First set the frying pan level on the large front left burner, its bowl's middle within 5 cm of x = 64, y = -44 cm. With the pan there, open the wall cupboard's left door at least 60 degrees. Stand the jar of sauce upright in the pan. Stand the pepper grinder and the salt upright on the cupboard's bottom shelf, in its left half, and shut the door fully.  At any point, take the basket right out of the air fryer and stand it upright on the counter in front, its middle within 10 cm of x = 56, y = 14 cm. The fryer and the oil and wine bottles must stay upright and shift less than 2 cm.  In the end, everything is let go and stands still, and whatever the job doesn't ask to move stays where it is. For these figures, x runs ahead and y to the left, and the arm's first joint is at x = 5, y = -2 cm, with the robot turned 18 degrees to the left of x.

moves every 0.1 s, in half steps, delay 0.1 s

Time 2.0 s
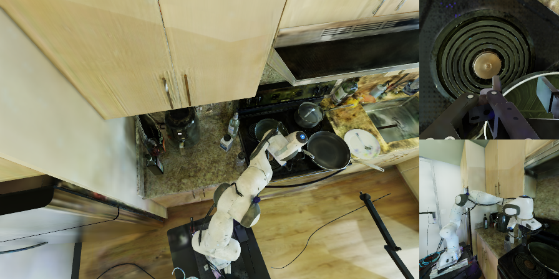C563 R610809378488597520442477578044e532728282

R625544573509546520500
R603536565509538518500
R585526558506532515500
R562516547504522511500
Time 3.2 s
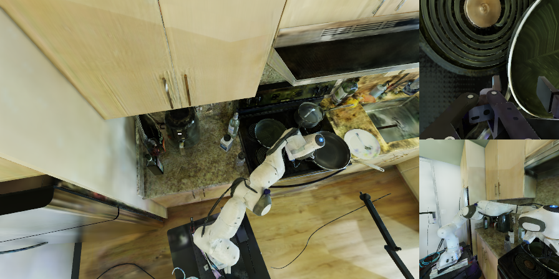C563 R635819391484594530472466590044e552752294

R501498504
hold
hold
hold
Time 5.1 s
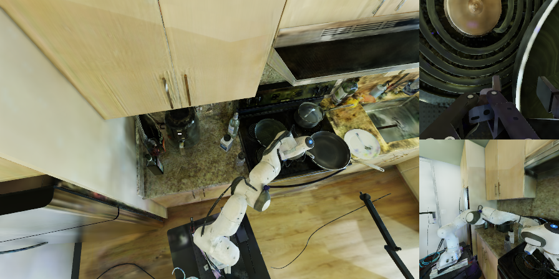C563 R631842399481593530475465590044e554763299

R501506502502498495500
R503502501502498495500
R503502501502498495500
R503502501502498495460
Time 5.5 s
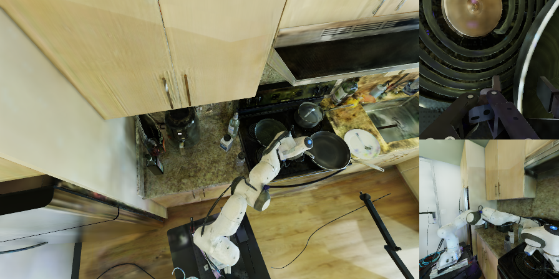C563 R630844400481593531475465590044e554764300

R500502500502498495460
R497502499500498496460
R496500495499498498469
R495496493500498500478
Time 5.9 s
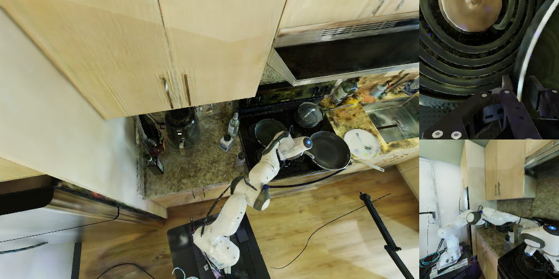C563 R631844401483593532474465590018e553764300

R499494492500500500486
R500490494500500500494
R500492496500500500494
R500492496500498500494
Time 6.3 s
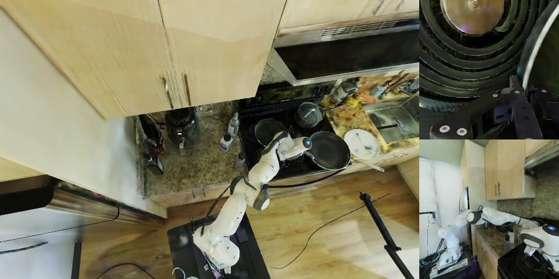C563 R631845400483593531474465590006e553763300

R500492500
R500492500
R501492502
R501492502
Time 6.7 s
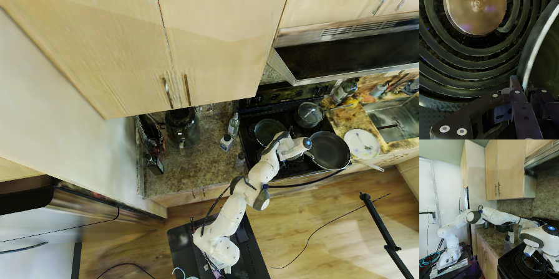C563 R631845399483593531473465590006e552762300

R501484502504500499494
R501478502506500498494
R500468504512500498494
R500458506516502496494
R500450511519502495494
R495444510522502496494
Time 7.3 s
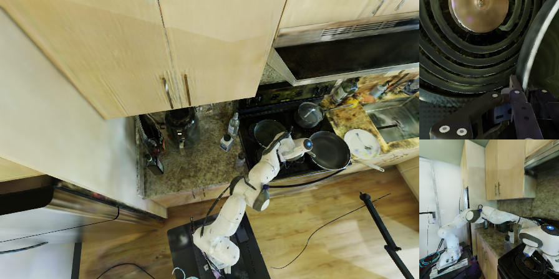C563 R631843399484593534472463589007e552759299

R491442505524502495493
R489444500524504495493
R484450478520504497493
R477458461516504498492
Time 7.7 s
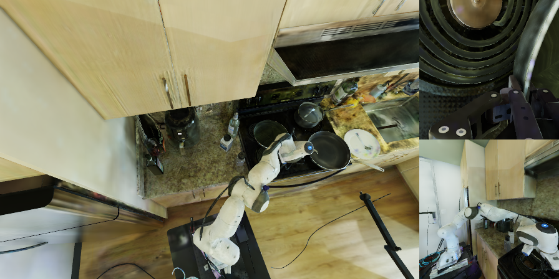C563 R632837397487590541471457586009e549752297

R471466438515504499492
R467472423511506500492
R464476407511506500492
R462476397509506501492
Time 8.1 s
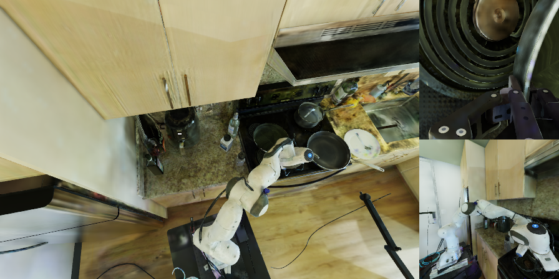C563 R630836387488589543471455585009e545742291

R460474387509508501492
R460472380508508499492
R461476382506508500492
R462480386504508499492
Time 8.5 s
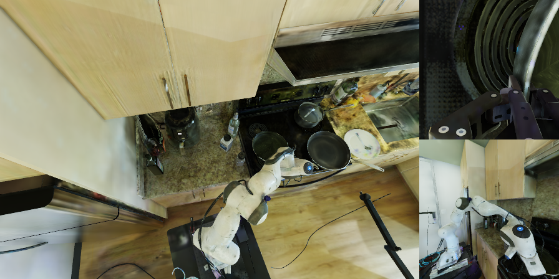C563 R626838369488589544474455585009e540732283

R471496421497506497492
R482512456492504496492
R493518488490502495492
R501526502487502494492
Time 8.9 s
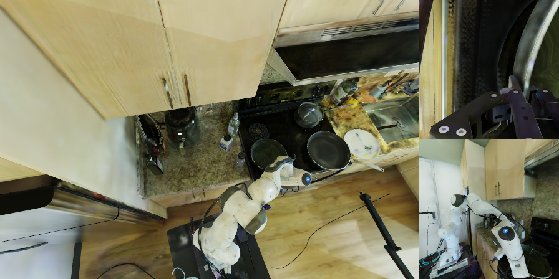C563 R621840355488590542476456587008e537726275

R509526507490504495493
R517526511492504495493
R521518511494506496493
R522510513496506495493
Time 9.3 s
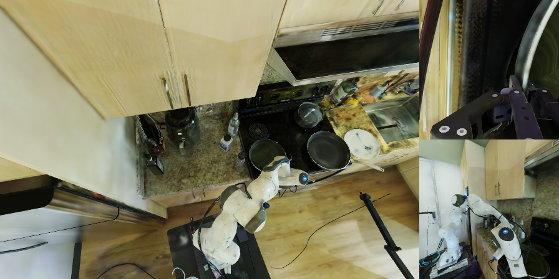C563 R618844354488591539475459587007e536726276

R524506513496506495494
R524506513496506495494
R524506513497506497494
R524506513497506497494
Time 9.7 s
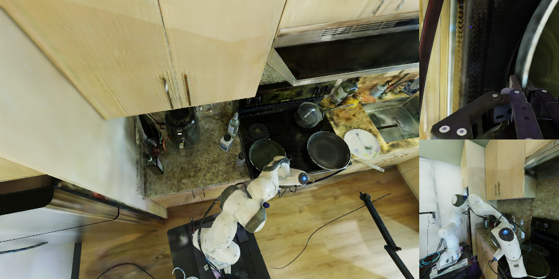C563 R618844354488591539474459588007e536726277

R522504513497506497494
R519504512497504497494
R514504510
R511504507
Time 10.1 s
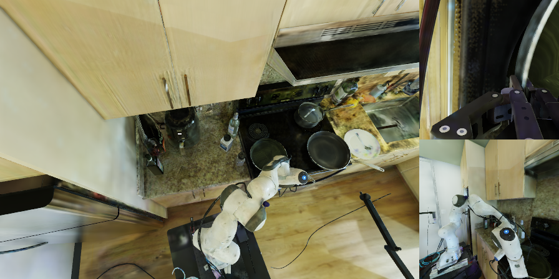C563 R620845355490592539476460588007e537727278

R505504502
hold
hold
R499502496
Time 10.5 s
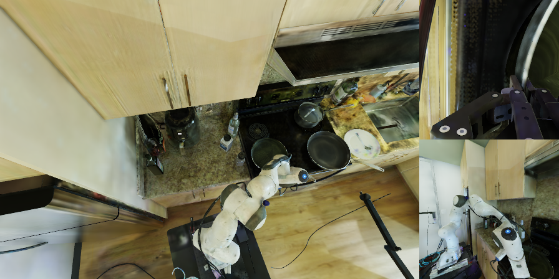C563 R622845356490592538476461589007e537728278

R499502496
R499502496500500500534
R499502496500500500534
R497502497500500500533
R495502498499500503524
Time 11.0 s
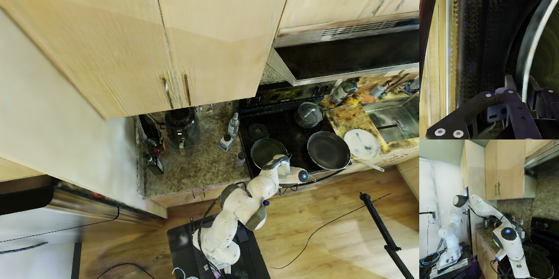C563 R622844356491592538476461589021e537728279

R497484491499500503515
R497466486499500503507
R500432477501498502500
R497398469
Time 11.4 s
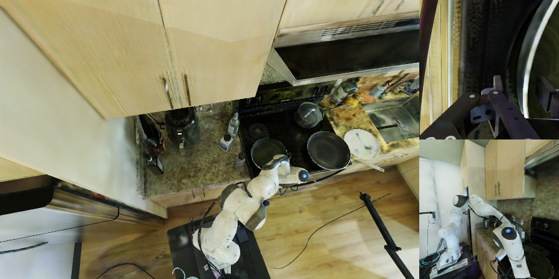C563 R623844355492593537476462589041e537727278

R477370466505492496500
R456352463507484489500
R422358469509474478500
R392372472510466471500
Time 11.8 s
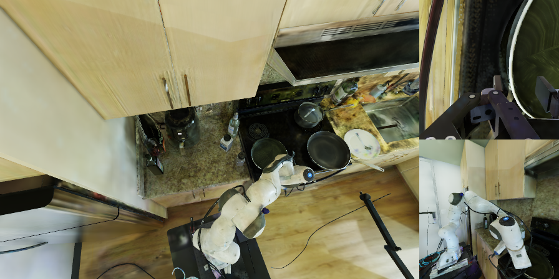C563 R625827352496593537469464588041e533722269

R375384473514462463500
R368394472515460460500
R366396471515458458500
R365396469516458458500
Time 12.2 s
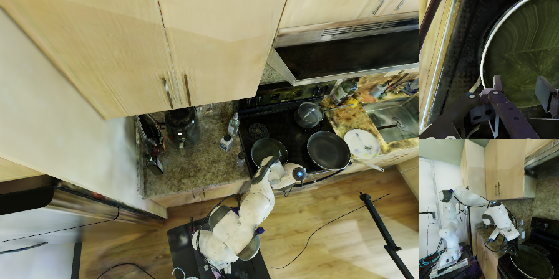C563 R614809351509591541446470579041e524714250

R361392470518456457500
R357388470519456459500
R351386472522458460500
R350382470522460462500
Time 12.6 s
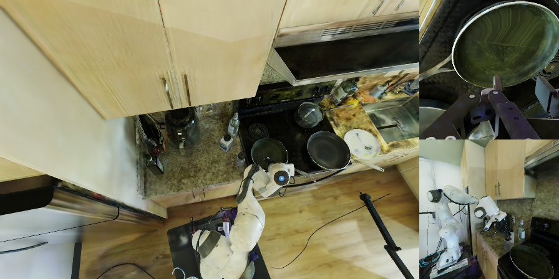C563 R597792351520584551425480563041e515712228

R349384470524462466500
R351386472525462470500
R352390475525464474500
R354394479525464476500
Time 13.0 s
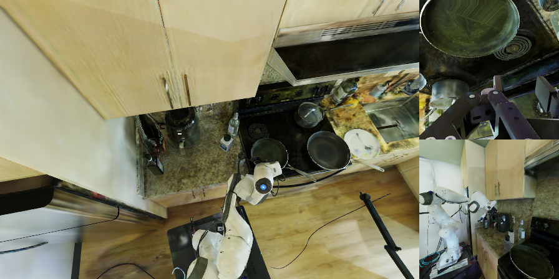C563 R576772352523573564412488546041e506717208

R350398485527466480500
R349400489525466482500
R349402494527468486500
R352402497527468488500
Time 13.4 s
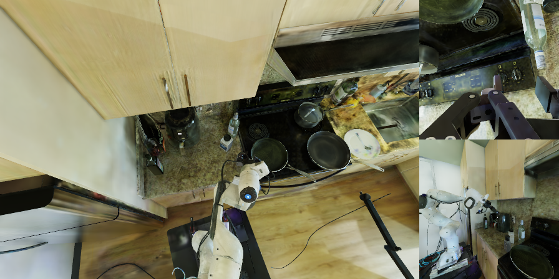C563 R555754352520561577405492531041e503724194

R351404501528470494500
R352404503527472499500
R351404506528474500500
R352402508528474500500
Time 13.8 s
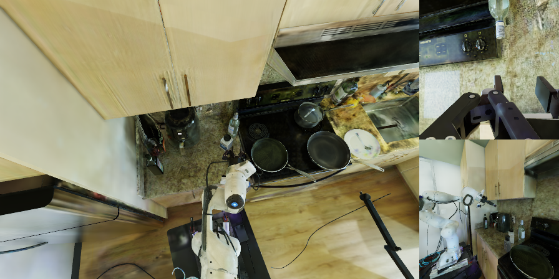C563 R534737354511548587401495516041e505729186

R355398511526474501500
R355396513526474501500
R358394514527474503500
R358394518527474503500
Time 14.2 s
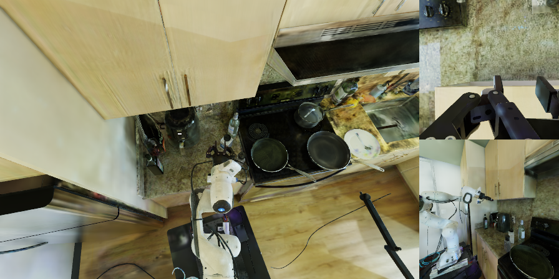C563 R512721355501534594400495502041e508731184

R359396522524474502500
R359396528524474502500
R363398538524476502500
R365400545522476502500
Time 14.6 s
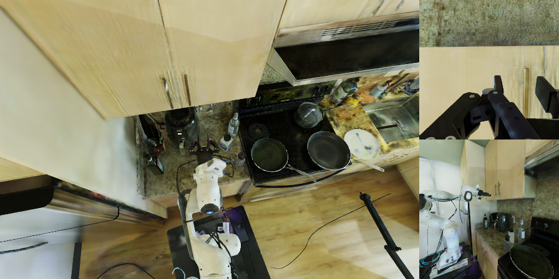C563 R490704356489520597401497489041e511728188

R373410561520478501500
R380416574518480502500
R394430594516484503500
R407444611514488503500
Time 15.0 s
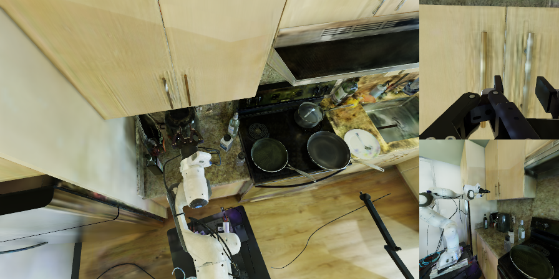C563 R471691362478508597402500478041e510721198

R425458626510492505500
R439468635508496505500
R455474632508498505500
R465478626506500504500
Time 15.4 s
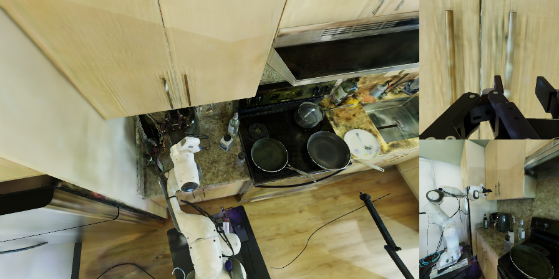C563 R458686376473502596404501473041e506714214

R474480610
R481480594
R487482575
R492484558
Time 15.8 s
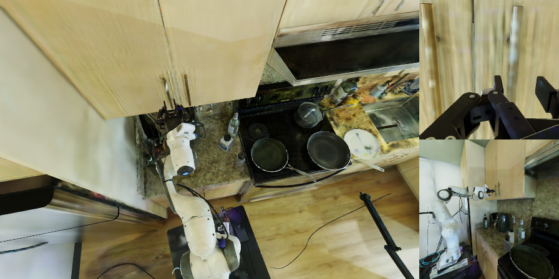C563 R453685391473501596404500473041e501712229

R497486539
R501488525
R503490514
R503492509
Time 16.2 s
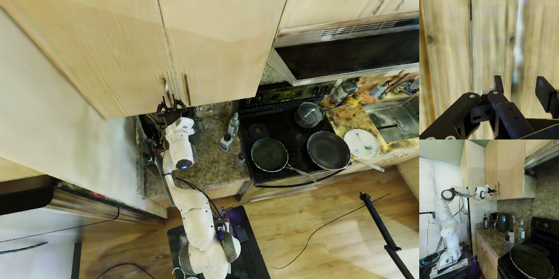C563 R452684396473500596404499473041e500711235

R505494507
R505496507
R505498507
R504500505
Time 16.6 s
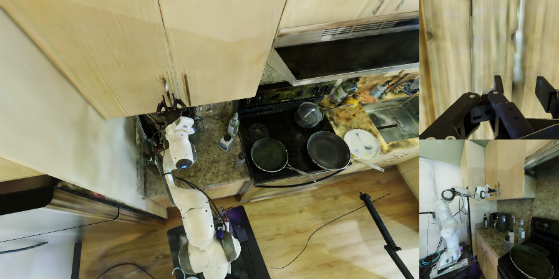C563 R452683397473500596404500473041e500711235

hold
hold
hold
hold
R499500498500500500460
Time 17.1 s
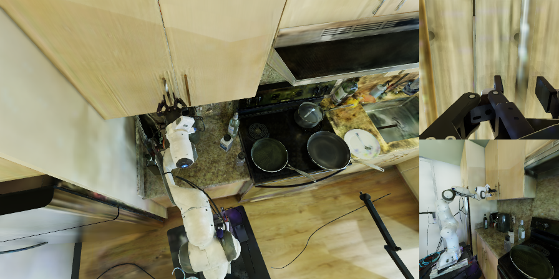C563 R453683397473500596404500473041e500711236

R499500498500500500460
R499500498500500500462
R500500500500500500471
R500500500500500500481
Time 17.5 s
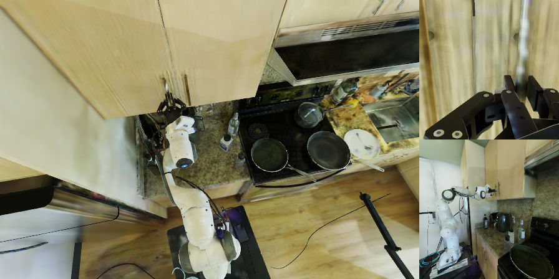C563 R453683397473500596404500473017e500711236

R500500500500500500487
R500500500500500500487
R500500500500500500487
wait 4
R500500483
R501500468500502500490
R501500440500504500490
R504500411500506500490
R499502377500508500490
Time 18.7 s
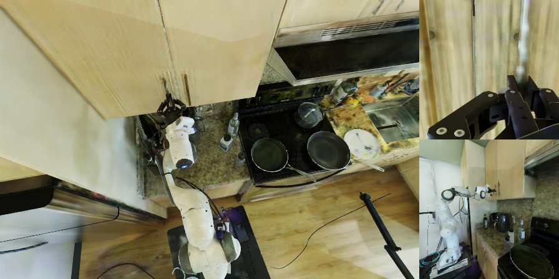C563 R453683396474500596404500474013e499712234

R496500350500510500490
R485500325500512500490
R474500307500514500490
R460500299501514502490
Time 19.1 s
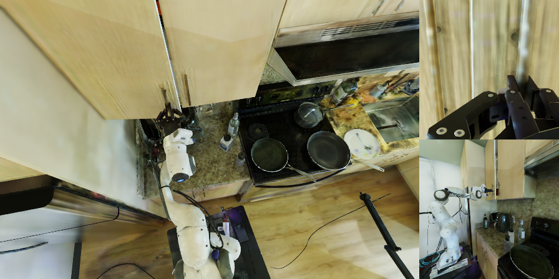C563 R453683381478500598402500478013e495715218

R446500296503514501490
R431500302504512500490
R420500310504512500490
R407500321505510502490
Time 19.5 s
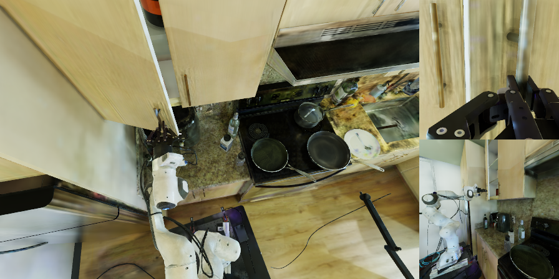C563 R448683356485502599401500485013e487727195

R397500331505510502490
R388500345505510502490
R381500356505510502490
R383500379503510503490
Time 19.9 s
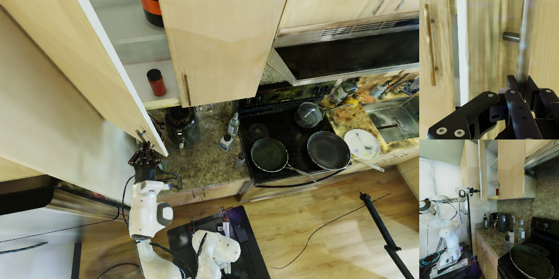C563 R434683333491500600400501491013e479744180

R387500396501510504490
R403500421500508504490
R417500437500508504490
R437500455497506503490
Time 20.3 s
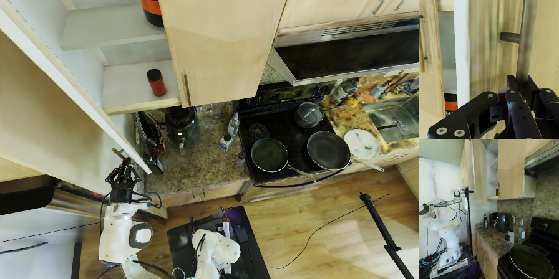C563 R418683316496498600400501496013e472756175

R449500465
R469500479
R483500487
R491500493
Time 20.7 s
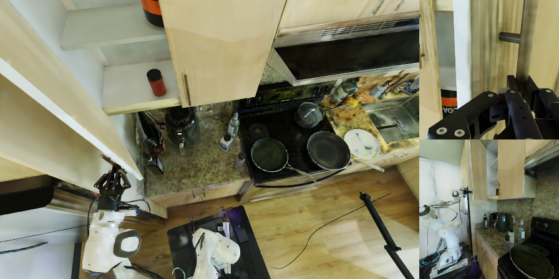C563 R411683312499499600400502499013e469759175

R494500496
R496500495
R497500497
hold
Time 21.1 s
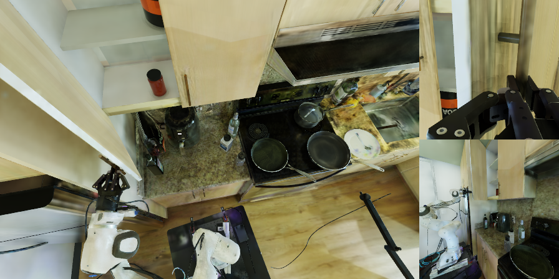C563 R410683311499500600400500499013e468759175

hold
hold
hold
hold
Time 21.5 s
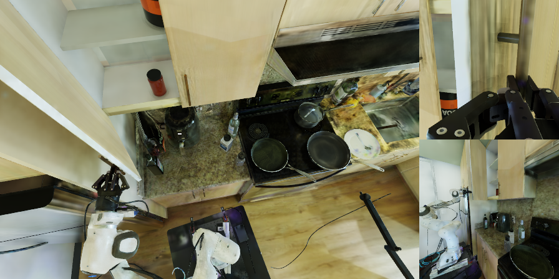C563 R409683311498500600400499498013e468760175

hold
R504500500502500499519
R504500500502500499519
R504498500502500499519
